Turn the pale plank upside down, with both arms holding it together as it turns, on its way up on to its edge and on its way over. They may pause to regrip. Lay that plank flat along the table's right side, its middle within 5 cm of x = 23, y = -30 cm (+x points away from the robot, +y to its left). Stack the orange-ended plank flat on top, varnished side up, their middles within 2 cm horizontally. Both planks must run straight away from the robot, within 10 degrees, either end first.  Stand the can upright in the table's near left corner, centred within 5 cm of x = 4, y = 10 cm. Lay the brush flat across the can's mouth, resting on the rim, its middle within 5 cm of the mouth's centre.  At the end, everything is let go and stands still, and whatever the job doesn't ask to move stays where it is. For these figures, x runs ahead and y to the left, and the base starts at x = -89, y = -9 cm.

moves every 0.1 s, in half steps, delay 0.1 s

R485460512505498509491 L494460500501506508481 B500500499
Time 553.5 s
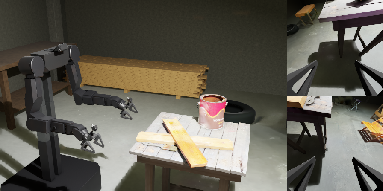C519 R438724640575552460461486409099e326700679 L486725766580555476464512407099e380700816

R468422529512494515491 L486418503504510516481
R467372530509494507484 L494370507504512509471
R459370520508496510490 L501356504500512506482
R459378527511494511485 L505356502500512506471
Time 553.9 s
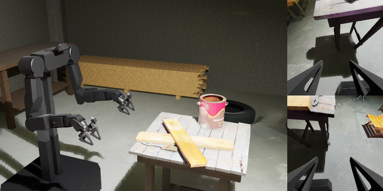C519 R432711645568566468464491407083e326700678 L480714766567569472455508411065e383699819

R463376525508494510491 L501362504501512508482
R470366522507494506485 L500366506501512508472
R468366523507494508490 L500368506501512508483
R466372524507494508484 L498370505502512510475
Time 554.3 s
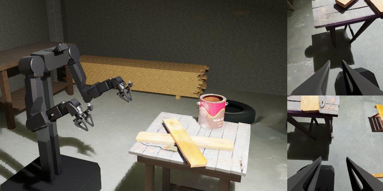C519 R423691652559578479468499405063e329695669 L477692765553579468445502416026e396693823

R464376523499488513490 L498372505502510510485e658322670
R461426511491488516495e509274269 L506420526520510497494
R470466512492492512500e507366390 L508464514513506490505
R484498513494492507500 L488506479496504501505
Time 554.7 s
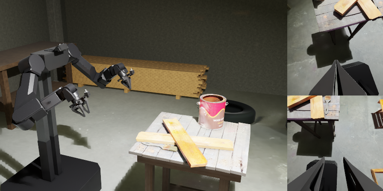C519 R419672653556581482469501405050e331666631 L478672769547582468442502419002e418670842

R498510522503494501500 L489510487
R498508518 L495504498
R498508516 L495504498
R498508516 L497502499
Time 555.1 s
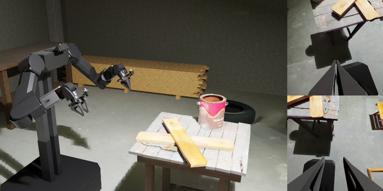C519 R418672653556581481470499405050e330661628 L477673767546582467441501419003e418671841

R497508514
R498506511
R498504505
hold
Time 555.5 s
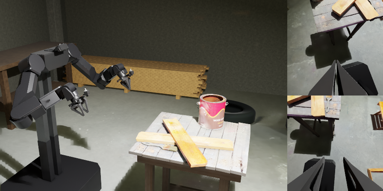C519 R418672655556581483471499404050e331661628 L477673767546582467441501419003e418671841

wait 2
B505499500
B510498500
B515498500
B518497500
B520497500
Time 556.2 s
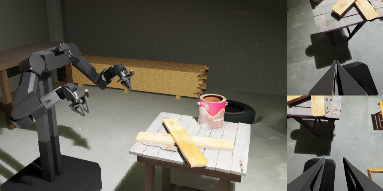C519 R420673654556581483472499404050e332661628 L478673766546582467441501420003e419672840

B520496500
B520496500
B520496500
B520496500
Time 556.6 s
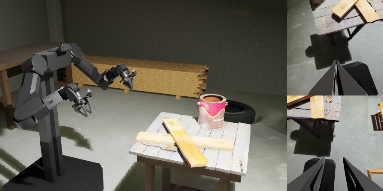C519 R424673652556581483472499404050e336661625 L483673763546582467441500420003e423672838

B520497500
B520497500
B520497500
B520496500
